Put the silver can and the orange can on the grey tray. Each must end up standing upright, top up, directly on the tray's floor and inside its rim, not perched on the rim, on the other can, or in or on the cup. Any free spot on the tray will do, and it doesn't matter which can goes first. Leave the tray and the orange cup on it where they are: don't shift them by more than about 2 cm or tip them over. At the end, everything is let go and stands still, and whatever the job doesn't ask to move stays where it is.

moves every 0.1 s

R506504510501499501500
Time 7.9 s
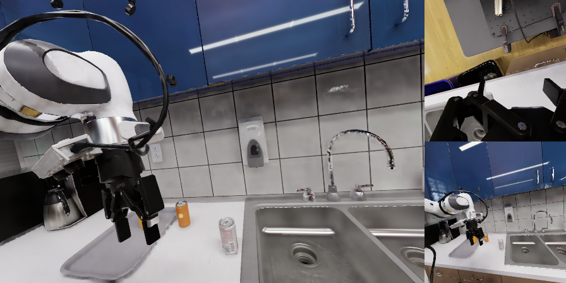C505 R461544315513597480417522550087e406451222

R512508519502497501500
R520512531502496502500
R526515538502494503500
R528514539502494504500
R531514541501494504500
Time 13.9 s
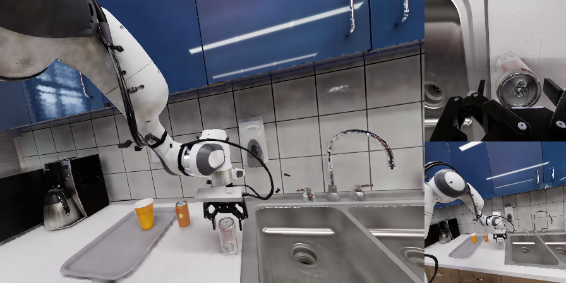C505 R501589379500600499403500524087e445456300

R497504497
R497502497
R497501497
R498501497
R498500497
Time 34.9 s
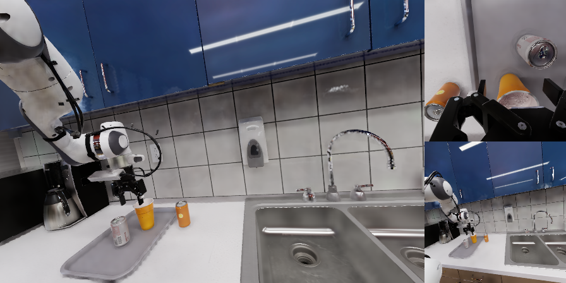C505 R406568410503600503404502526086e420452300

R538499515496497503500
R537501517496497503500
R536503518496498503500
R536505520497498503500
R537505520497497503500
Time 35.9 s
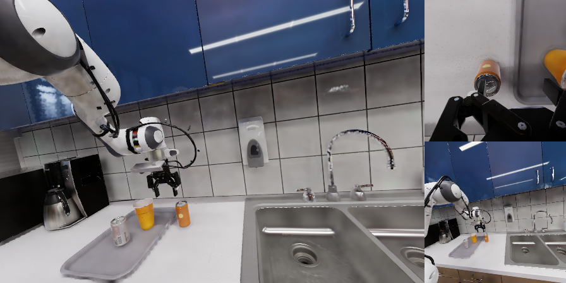C505 R442568420503600503404502526086e430457307

R518504515497497503500
R514504514497497503500
R513503513497497503500
R513503512497497503500
R511503511497497504500
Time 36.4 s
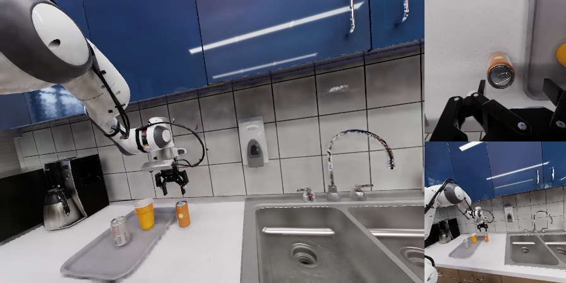C505 R449569423503600502404502526086e432460310

R508503510497498504500
R506503509497498504500
R505503509498497503500
R505503509498497503500
R504503508498497503500
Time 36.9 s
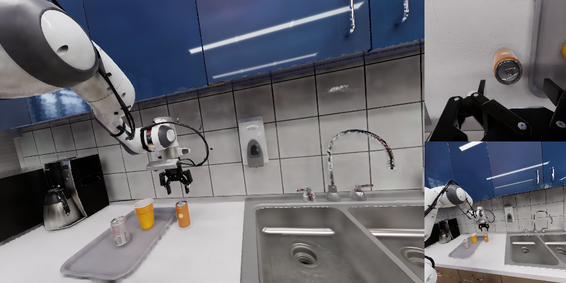C505 R453569424503600502404502526086e434461311

R502503507498497503500
R500503507497497503500
R498502506497497503500
R497502506497497503500
R497502505498497503500
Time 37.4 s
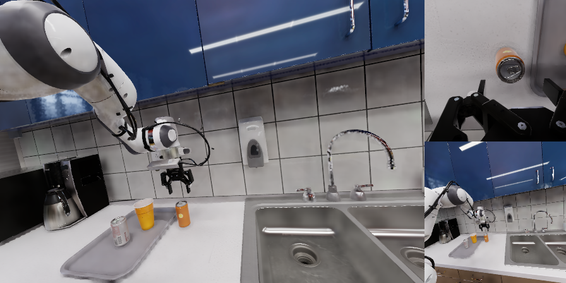C505 R454569424503600502403502526086e434462312

R497502505498497503500
R498502505498498503500
R499501504
R499501503
R499500502
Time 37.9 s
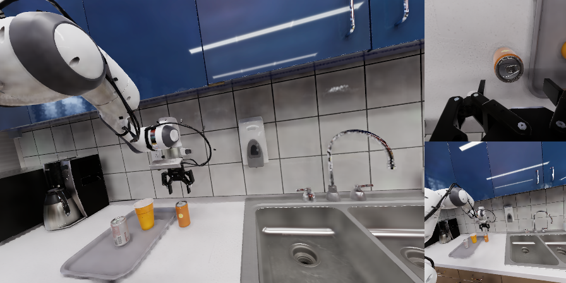C505 R454570426500600500403500524086e435463314

hold
hold
hold
R500499498
R500499498
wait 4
R499514495
R499526492
R499535491
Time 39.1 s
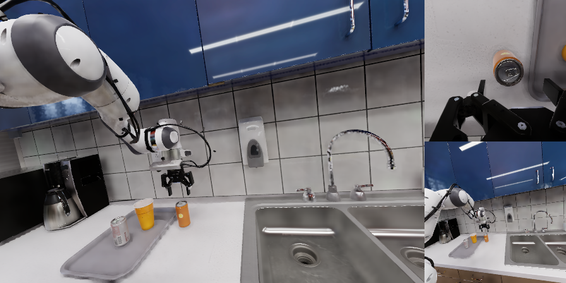C505 R453571425499600499403500524086e434464314

R500530495
R501529499
R501525502
R501523503503500499500
R501521504503500499500
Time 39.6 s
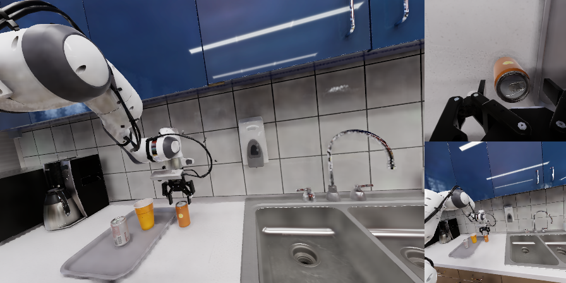C505 R453581423499600498403500524086e435466316

R501519504
R501516504
R502515504
R502514504
R502515504
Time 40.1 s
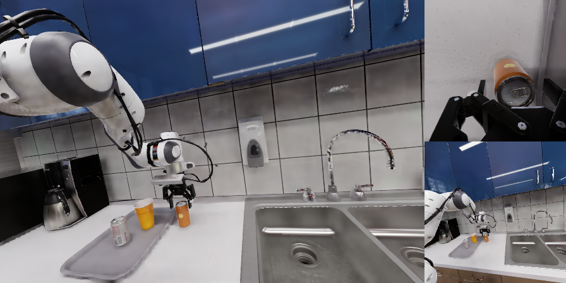C505 R453586423499600498403499524086e435467317

R501513504
R501510504
R501507504
R501505504
R501504502
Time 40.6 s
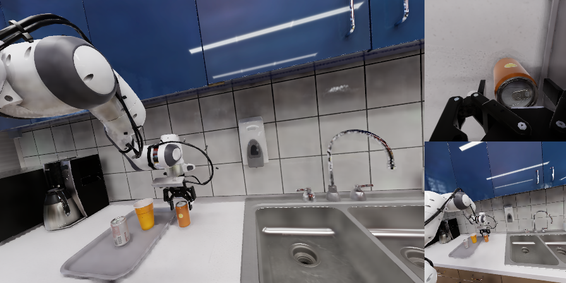C505 R453588423499600499403499524086e435468318

R501503501
R501502500
hold
hold
hold
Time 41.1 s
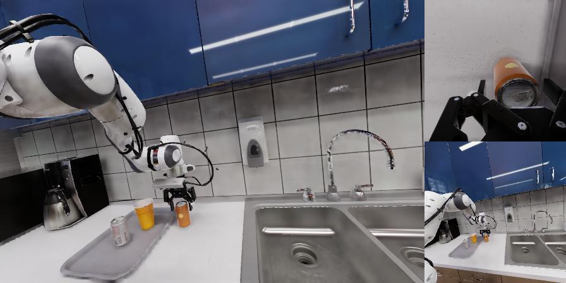C505 R453589423500600500403500524086e435468318

R500500500500501500460
R500500500500501500460
R500500500500501500460
R500500500500501500460
R500500500500500500460
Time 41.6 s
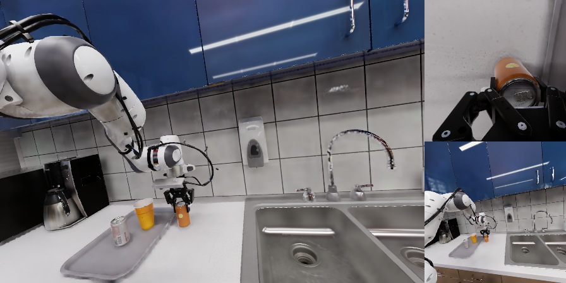C505 R453589423500600500403500524058e435468318

R499500500500500500460
R500500500500500500460
R499500500500500500460
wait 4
R500489500
R500478500
R500459500
R500441500
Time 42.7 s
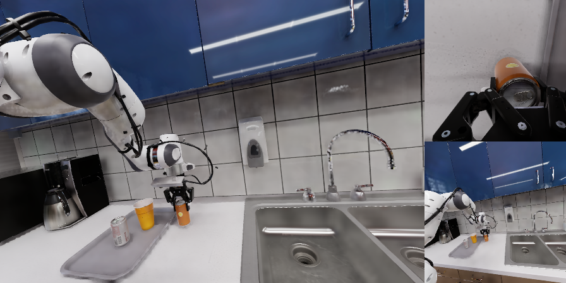C505 R453587424500600501403500524058e435468318

R500446498
R499459496
R499476495
R499488495
R500492495
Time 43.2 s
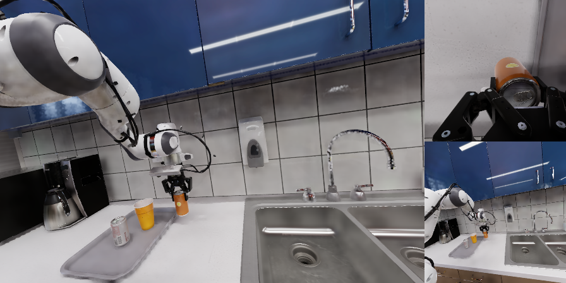C505 R453576425501600502403500524058e434464314

R500493495
R500492497
R500492499
R500493500
R500495500
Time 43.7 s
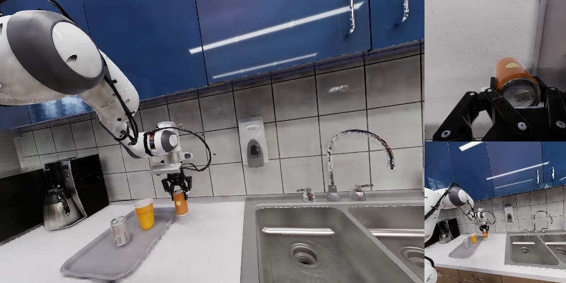C505 R453574423501600500403501524058e434463313

hold
hold
hold
R499502501
R499502501
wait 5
R491502492
R482502484
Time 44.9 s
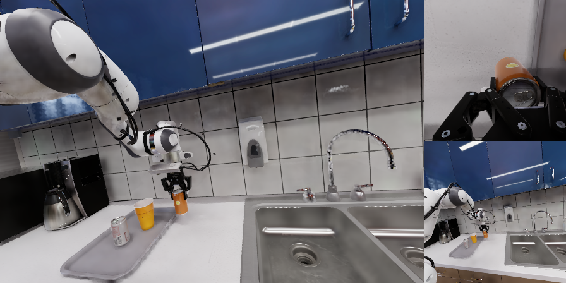C505 R452574423500600500403500524058e434462313

R472501475
R466498467
R465495466
R465493463502501499490
R465493461503502498490
